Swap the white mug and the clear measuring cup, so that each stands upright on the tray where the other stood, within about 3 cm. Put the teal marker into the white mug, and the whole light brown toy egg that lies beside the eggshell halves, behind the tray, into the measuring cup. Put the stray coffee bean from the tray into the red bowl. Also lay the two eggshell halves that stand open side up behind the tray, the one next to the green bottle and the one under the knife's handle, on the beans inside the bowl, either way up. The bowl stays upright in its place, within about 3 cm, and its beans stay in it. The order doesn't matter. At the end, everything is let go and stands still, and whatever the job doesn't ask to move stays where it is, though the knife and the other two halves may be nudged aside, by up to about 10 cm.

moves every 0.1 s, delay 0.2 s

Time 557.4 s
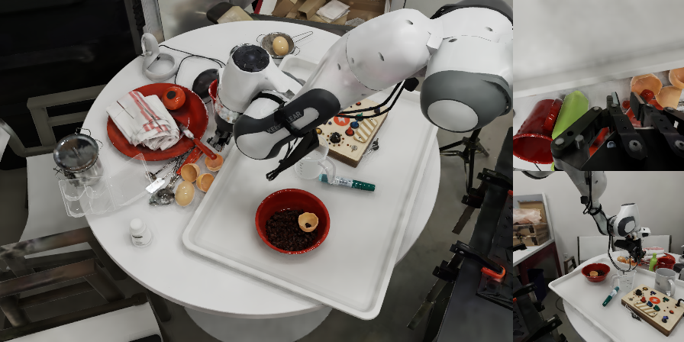C555 R477780461479597515441499419019e577656403

R502499500
hold
hold
hold
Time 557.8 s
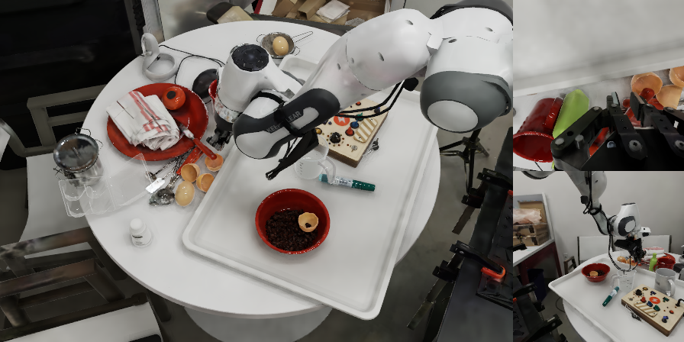C555 R478780461479597515441500419019e577656403

hold
hold
hold
hold
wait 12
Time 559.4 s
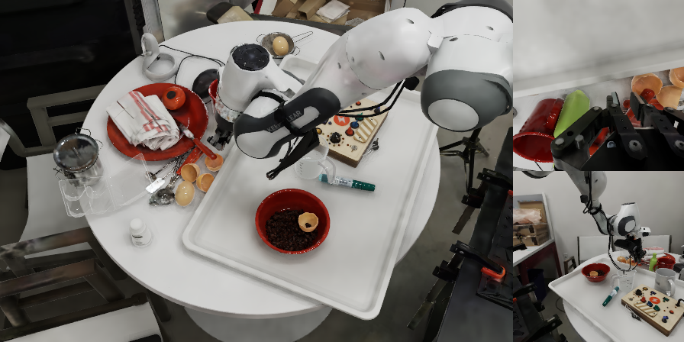C555 R478779461479597515441500419019e577656403

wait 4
R500506501
R500513502
R497513498
R493513494
R489511491
R486508489
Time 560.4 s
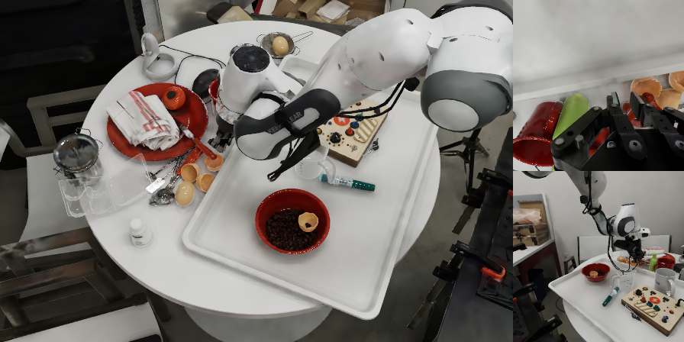C555 R479781460480597514441499419019e577656403

R485509491
R486511494
R489515499
R491518504
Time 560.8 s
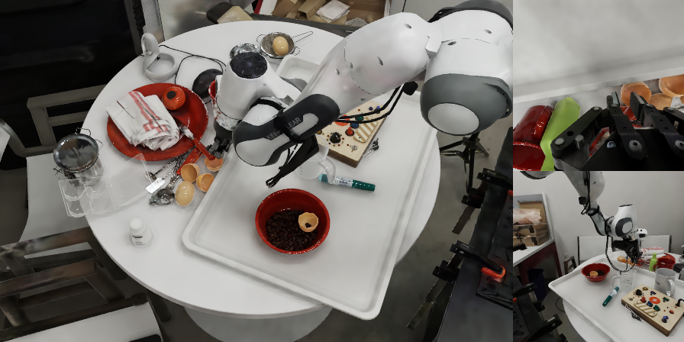C555 R477782456480597513442499419019e577656401

R493519506
R493519507
R492515507
R493514507
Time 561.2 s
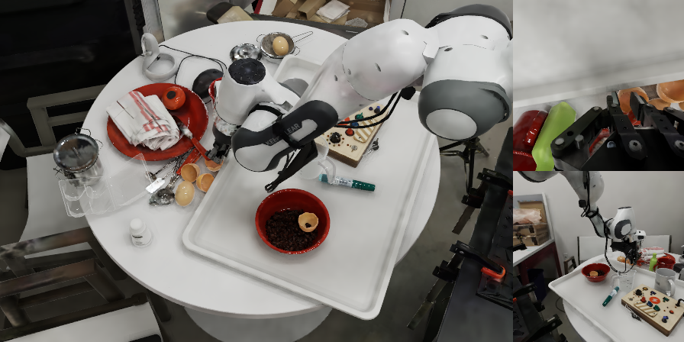C555 R476784455480597513442499419019e576659401

R495513507
R495512507
R496511506502501501481
R496510506502501501481
